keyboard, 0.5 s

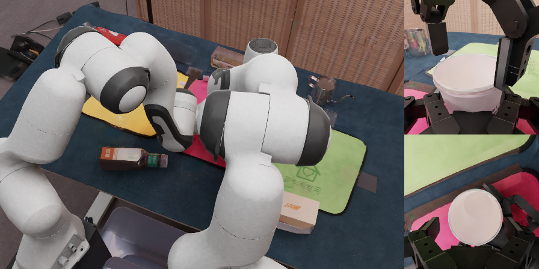R 153 1132 778, 1 100 0, -73 0 -68, 85. L 162 1182 770, 97 26 -5, -5 0 -100, 66. Camera 1226, 0 84 54, 100 0 0

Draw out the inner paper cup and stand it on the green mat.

-
